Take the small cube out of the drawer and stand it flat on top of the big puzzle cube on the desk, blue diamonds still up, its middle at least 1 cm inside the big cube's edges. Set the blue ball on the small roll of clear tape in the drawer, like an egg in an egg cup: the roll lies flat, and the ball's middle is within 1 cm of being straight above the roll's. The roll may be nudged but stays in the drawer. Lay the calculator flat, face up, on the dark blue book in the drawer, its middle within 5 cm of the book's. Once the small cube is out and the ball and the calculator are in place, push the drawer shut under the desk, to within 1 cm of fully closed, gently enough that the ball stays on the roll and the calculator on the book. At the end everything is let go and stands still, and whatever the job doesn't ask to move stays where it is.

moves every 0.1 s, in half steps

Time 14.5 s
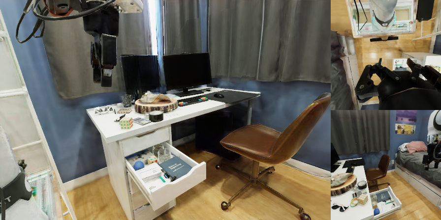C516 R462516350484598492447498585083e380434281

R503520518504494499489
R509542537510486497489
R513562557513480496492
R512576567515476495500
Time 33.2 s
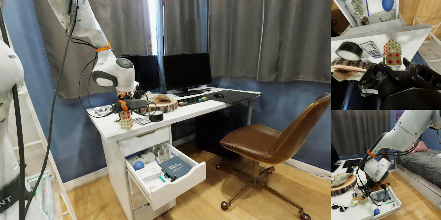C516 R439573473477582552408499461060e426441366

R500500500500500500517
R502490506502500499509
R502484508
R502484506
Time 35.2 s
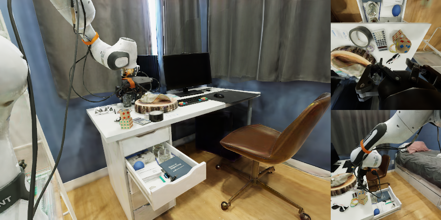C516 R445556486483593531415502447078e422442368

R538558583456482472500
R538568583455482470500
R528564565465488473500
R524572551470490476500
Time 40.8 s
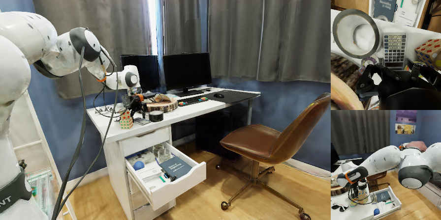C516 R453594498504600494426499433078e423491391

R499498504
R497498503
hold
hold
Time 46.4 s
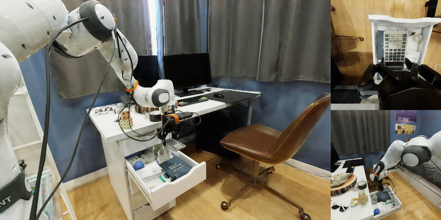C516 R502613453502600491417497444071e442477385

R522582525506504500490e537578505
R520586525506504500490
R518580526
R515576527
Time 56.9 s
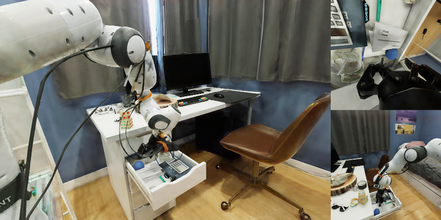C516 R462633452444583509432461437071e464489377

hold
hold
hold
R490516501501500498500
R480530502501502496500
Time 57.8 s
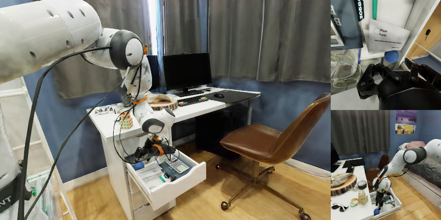C516 R457639452449585509430465438071e461490379

R483546512
R487540512
R490538516
R495532518
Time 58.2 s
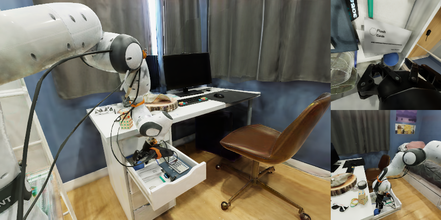C516 R455642451449585509430465438071e461493379

R494530521
R494530521
R492532521
R489536520
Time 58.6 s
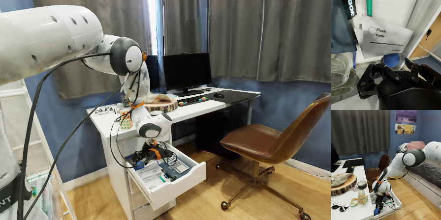C516 R454644451449585509430465438071e460494380

R493532519
R495528518
R499524517
R499520517
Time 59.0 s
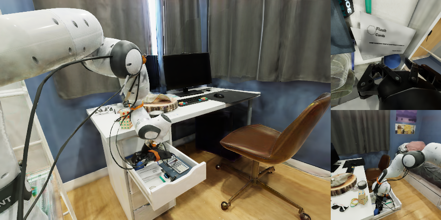C516 R453646452449585509430465438071e460496380

R501518516
R502512512
R502506508
R501500504
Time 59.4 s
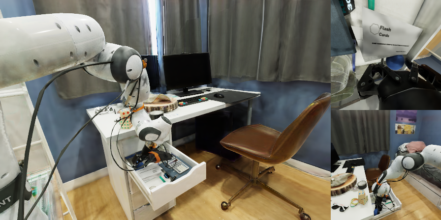C516 R453648454449585511430465438071e460500380

R500496500
R498494499
R499494496
R499494496
R498496494
R498496494
R498496494
R498496494
R499496496
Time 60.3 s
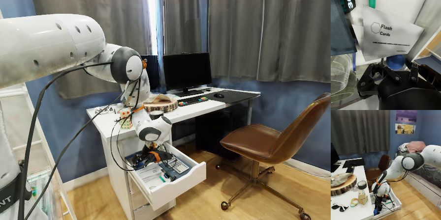C516 R453648454449585511430465438071e460500380

R499496496
R501496496
R501496498
R501496498
R501496498500500500460
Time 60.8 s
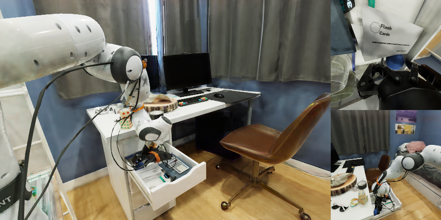C516 R453648454448585511430465438070e460500380

R501496498500500500460
R501498496500500500460
R503500497499500498460
R504502499499500498460
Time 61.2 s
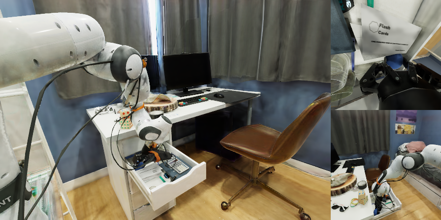C516 R453647454448585510430465437054e460499380

R504504499499500498460
R504504499499500498460
R504504499
R504502499
R504502499
R504502499
R504482501
R504460501
R510434493496502499490
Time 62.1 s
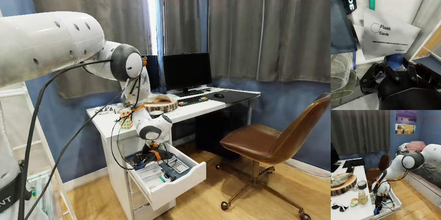C516 R454647453448585510430465437054e460498380

R516412485492504500490
R528406460484508503490
R535406437476510505490
R537428415473512508490
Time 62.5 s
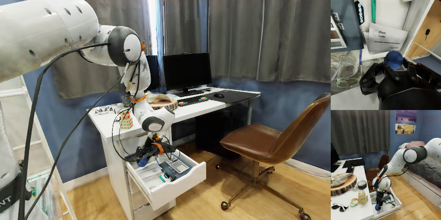C516 R459636451450586508428464440054e460488379

R535450403473512508490
R530470399473510508490
R514482424480508508490
R513486427481506506490
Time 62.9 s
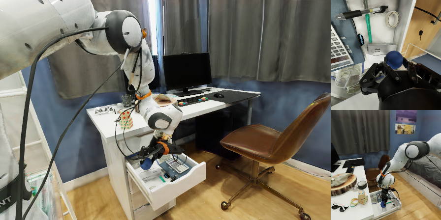C516 R467632436448586501426456449054e462481376

R516486428481506506490
R523484418477508507490
R516482436481506506490
R517488438481506506490
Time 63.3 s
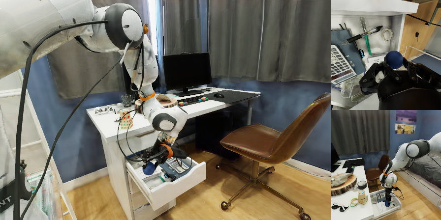C516 R472631426447585496425451456054e464479374

R514492443483506505490
R512498444483506505490e522498483
R509498449483504507490e522502483
R506498458485504507490
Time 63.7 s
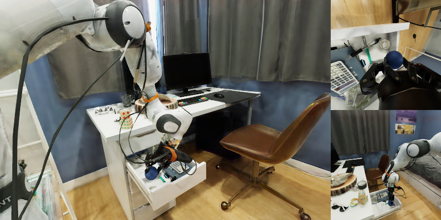C516 R476632417447584492424448461054e466479373

R501496475489504505490
R499500482491502505490
R495502485491502505490
R495504485491502505490
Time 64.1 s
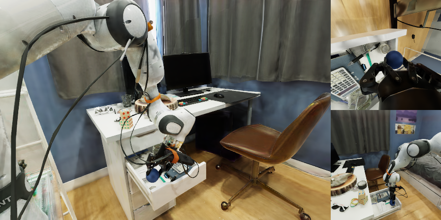C516 R477632414446584490424447464054e467479372

R497506484491502505490
R497508484491502505490
R499508484491502505490
R496510489491500505490
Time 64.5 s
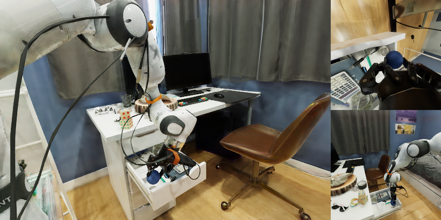C516 R478633411446583489423446466054e468479371

R494508494493500504490
R491508499495500504490
R492506502495500506490
R492506502495500506490
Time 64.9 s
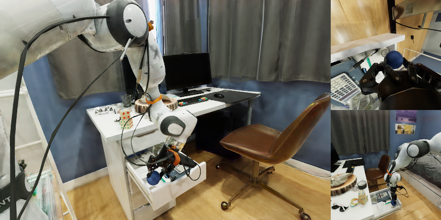C516 R478633410446583488423445466054e468479371

R492506502495500504490
R494506506
R497506509
R497504511
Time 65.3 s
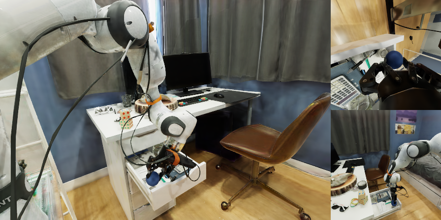C516 R478633410445582486424444467054e468480371

R499502509
R499502504
hold
hold
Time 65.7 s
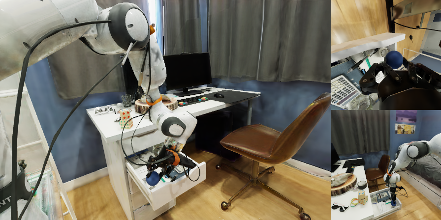C516 R478634411444582487424443467054e469481371

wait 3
R500512500506498498490
R501524502509498495490
R501528502509498495490
R502534501511496495490
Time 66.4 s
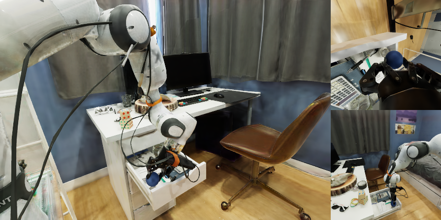C516 R477635411445582487424444467054e469482371

R502534501511496495490
R505532503511498495490
R506526505509498495490
R504526505508498498490
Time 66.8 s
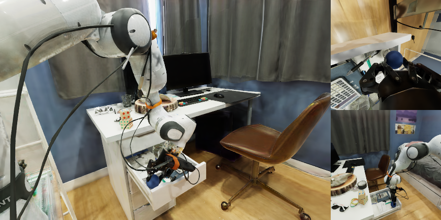C516 R477638411446583489424445465054e470484371

R503530503508498498490
R503534503508498498490
R501530504505498496490
R501524502505500496490
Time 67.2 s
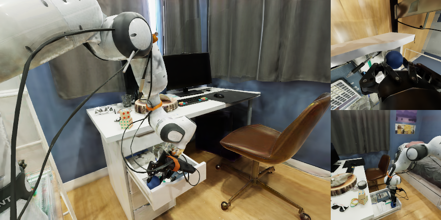C516 R478640411446583489424446464054e470485371

R501518502505498496490
R501514502505498496490
R501512502506498498490
R501512502506498498490
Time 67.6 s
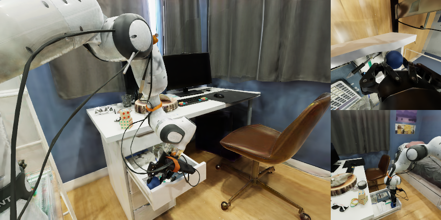C516 R478642411446584489424446464054e470486371

R501510502
R501508502
hold
hold
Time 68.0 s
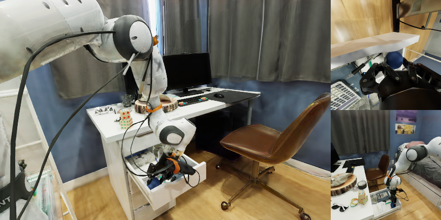C516 R478643411446584490424447462054e470487371

hold
hold
R500498500499502498522
R500498500499500498522
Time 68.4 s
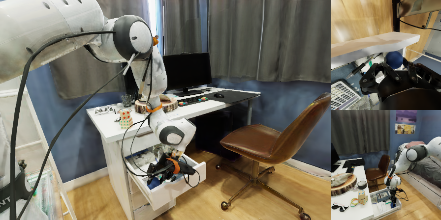C516 R478643412446584491424447462054e470487371

R499498498499500498522
R499498498498500501514
R497498497498500501505
R497498497
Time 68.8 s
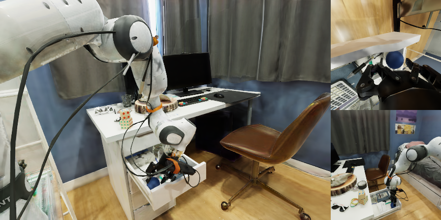C516 R478643412447584491424448462076e470487371

R497498497
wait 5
R511480501
R524462503
R542432506
R557406508
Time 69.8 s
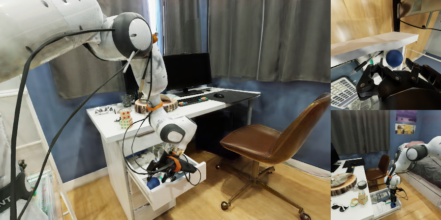C516 R480640412447584491423448462076e470485371

R556404506
R549414502
R530444497
R516470491
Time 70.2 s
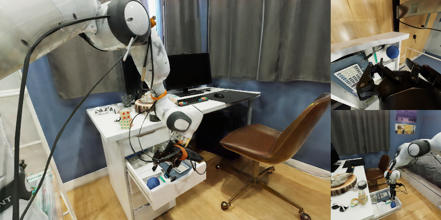C516 R486629415447585492423448462076e470478369

R507488488
R502494487
R502494487
R503494491
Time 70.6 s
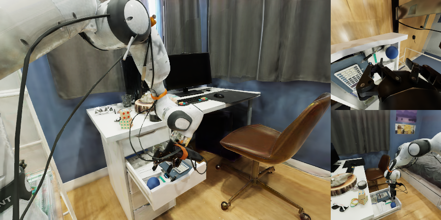C516 R487628414447584491423448463076e470478369

R505494494
R503494497
R502496501
R501496504
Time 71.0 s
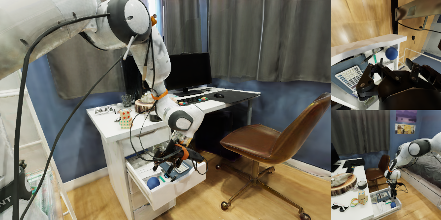C516 R487628413447584490424447463076e470478369

R499496504
R499498502
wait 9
R508494491508500498500
R518486484513502496500
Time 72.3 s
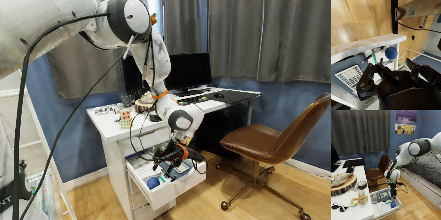C516 R487627413447584491424447463076e471477368

R536476468527502492500
R553468454539502490500
R563472441547504490500
R567478431549504489500
